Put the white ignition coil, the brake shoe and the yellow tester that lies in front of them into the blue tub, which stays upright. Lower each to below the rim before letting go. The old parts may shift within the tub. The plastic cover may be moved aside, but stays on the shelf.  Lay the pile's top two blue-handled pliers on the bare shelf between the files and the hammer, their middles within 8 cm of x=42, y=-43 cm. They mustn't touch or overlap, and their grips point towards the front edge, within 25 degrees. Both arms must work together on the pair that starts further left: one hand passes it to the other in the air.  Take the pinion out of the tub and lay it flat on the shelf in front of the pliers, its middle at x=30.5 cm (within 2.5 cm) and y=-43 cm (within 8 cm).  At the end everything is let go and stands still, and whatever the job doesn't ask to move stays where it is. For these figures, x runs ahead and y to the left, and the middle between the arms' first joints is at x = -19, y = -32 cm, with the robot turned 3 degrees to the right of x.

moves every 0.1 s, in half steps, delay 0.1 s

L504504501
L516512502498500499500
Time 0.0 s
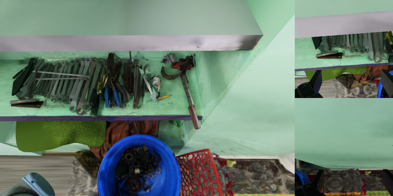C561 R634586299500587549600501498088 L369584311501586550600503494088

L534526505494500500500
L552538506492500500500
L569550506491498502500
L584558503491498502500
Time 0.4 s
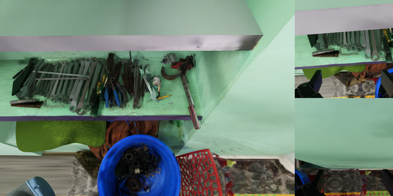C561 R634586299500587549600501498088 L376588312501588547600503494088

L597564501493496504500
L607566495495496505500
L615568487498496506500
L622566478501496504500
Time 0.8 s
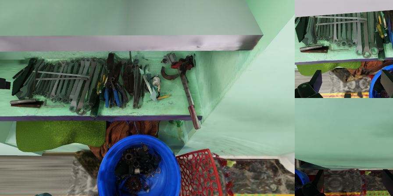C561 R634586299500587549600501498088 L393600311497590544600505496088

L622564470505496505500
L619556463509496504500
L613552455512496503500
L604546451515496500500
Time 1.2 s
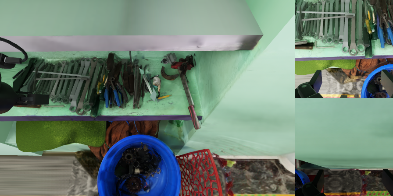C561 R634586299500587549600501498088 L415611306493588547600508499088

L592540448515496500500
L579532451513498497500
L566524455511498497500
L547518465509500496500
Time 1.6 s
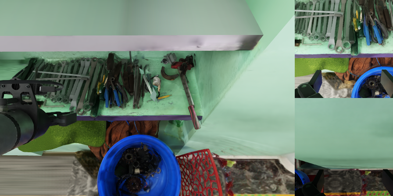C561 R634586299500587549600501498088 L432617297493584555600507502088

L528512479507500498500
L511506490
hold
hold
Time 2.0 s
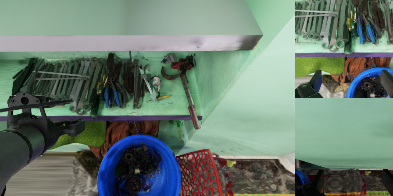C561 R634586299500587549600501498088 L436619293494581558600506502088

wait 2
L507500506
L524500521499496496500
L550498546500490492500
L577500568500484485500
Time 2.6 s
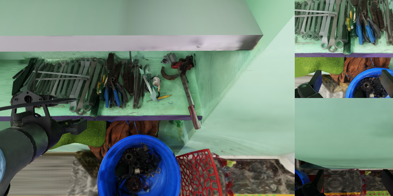C561 R634586299500587549600501498088 L439619295494582557600505503088

L603510587499480481500
L625526599497478479500
L645548609498476477500
L662570609498474477500
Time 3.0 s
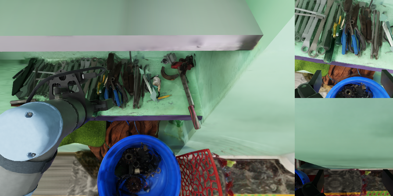C561 R634586299500587549600501498088 L458622311497583556598493516088

L669594604498474475500
L672614593496474476500
L665632579496474476500
L653640561495474478500
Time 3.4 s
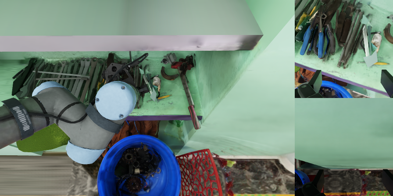C561 R634586299500587549600501498088 L488640329500584554592479532088

L635638546497478481500
L610624531498482485500
L582600519497486489500
L551566511498490493500
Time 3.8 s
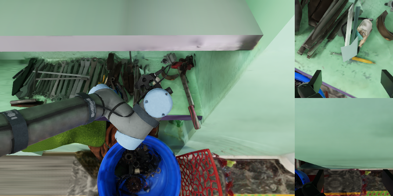C561 R634586299500587549600501498088 L511664336503585552584470545088

L523528506
L508506502
hold
hold
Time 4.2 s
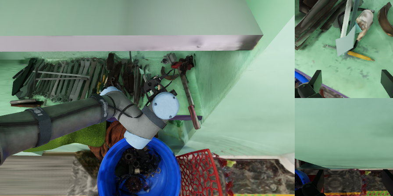C561 R634586299500587549600501498088 L515670337503586552582469548088

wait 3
L497504505498500501488
L495506511495500505488
L492510516490500508477
L492508516490500508488
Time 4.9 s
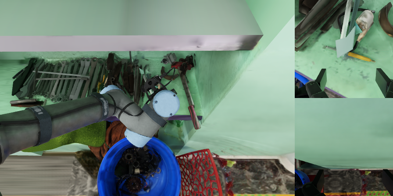C561 R634586299500587549600501498088 L515670339501587550583471548075

L492510516490500508476
L492510514490500506487
L492510516490500506488
L492510516490498506500
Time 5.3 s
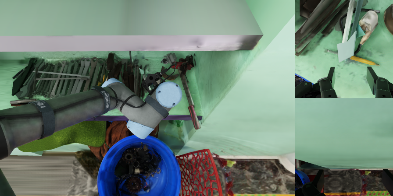C561 R634586299500587549600501498088 L514672341498589545584477550051

L491510518488500507486
L489512518488500507486
L489512520486500507487
L489512520486500507500
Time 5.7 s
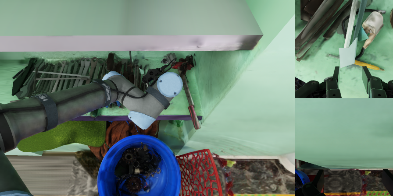C561 R634586299500587549600501498088 L512673344494592538584484551037

L489512520486500507500
L487514519486500507500
L487514519486500507500
L489512520486500507500
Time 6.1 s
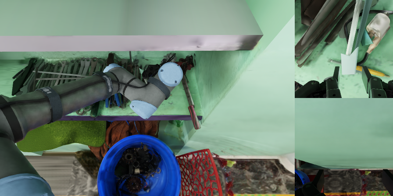C561 R634586299500587549600501498088 L510675348490595530585492553037

L493508513490500506500
L493508511493500504500
L492508508493500504500
L494506509493500502464
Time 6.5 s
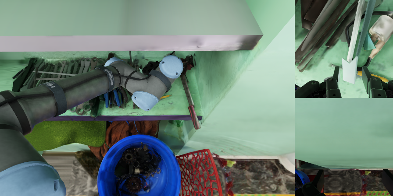C561 R634586299500587549600501498088 L509677350487596524585498553037

L497502503496500501464
L498502501500500500466
L498502499500500500482
hold
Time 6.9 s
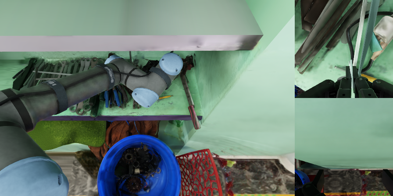C561 R634586299500587549600501498088 L509677351486596522585500553004

hold
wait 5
L500492500
L500484500
L500474500
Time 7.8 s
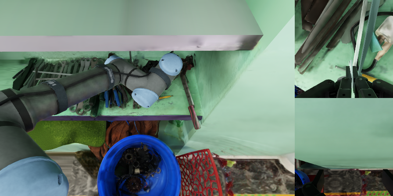C561 R634586299500587549600501498088 L508677351486597522585500553004

L501470502
L501468502
L501470502
L501474502
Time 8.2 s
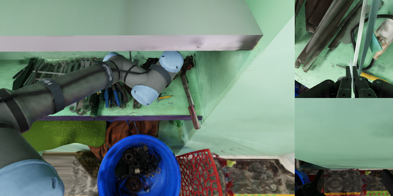C561 R634586299500587549600501498088 L508673351486597522585500553004

L501478502
L501486502
L501490502
L501494502
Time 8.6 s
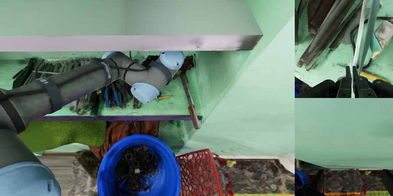C561 R634586299500587549600501498088 L508670351486597522585500553004

L502496501
L502496501
hold
hold
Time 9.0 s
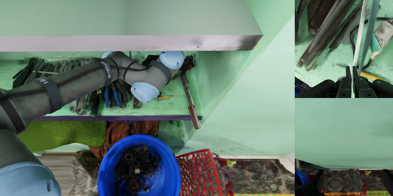C561 R634586299500587549600501498088 L508669351486597522585500553004

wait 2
L493498502
L473494509502502499497
L442490518507506498497
L407486523511508497497
L380480522513508497497
L357476518517508498497
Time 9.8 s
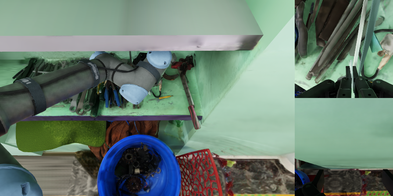C561 R634586299500587549600501498088 L497667354488596527587496550004

L341474508518510501497
L330476494522512504497
L325476481521510506497
L327480465521510506497
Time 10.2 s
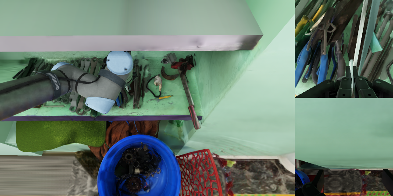C561 R634586299500587549600501498088 L469662355490591539590491544004

L337480453521508508497
L351486444520508509497
L371488441518506511497
L393492443514504510497
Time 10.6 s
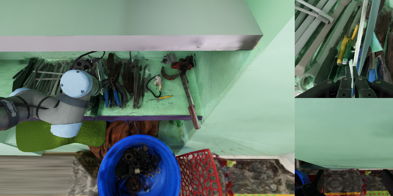C561 R634586299500587549600501498088 L440658347488585552592490537004

L422494452511502507497
L452498471507502504497
L477502486
L493504496
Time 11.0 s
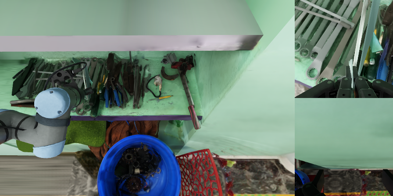C561 R634586299500587549600501498088 L427657340486580558593491535004

L499504498
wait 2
R496506501
R482524504495500497500
R463550507489500495500
R442578509482498489500
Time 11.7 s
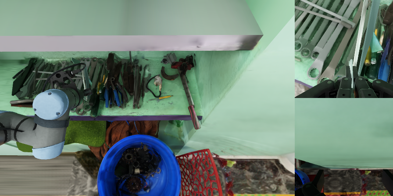C561 R632588299501588547600501497088 L426657339486580558593491535004

R426600507479498484500
R415612502479496476500
R406620494483496471500
R404620489488492466500
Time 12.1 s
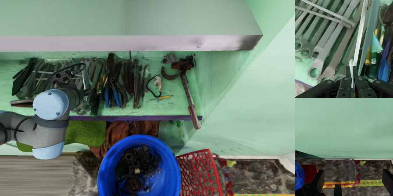C561 R619606300510593536599489500088 L426657339486580558593491535004

R401618482496490462500
R402610478502486459500
R405598475511484459500
R410586474518480461500
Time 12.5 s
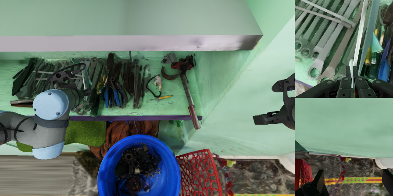C561 R601627297530589536594466506088 L426657339486580558593491535004

R414572473526476465500
R418558474530472471500
R422546475531472477500
R429536477529472483500
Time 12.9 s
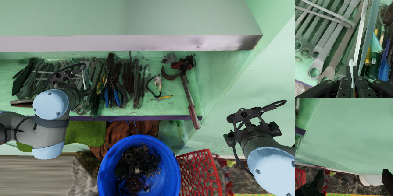C561 R586639292540574554583446513088 L426657339486580558593491535004

R441526480524476488500
R456518486519480491500
R471510490512488495500
R486504496507494498500
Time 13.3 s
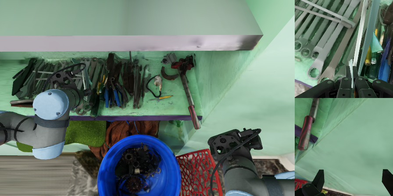C561 R575644289536562570577438516088 L426657339486580558593491535004

R496500499
hold
hold
hold
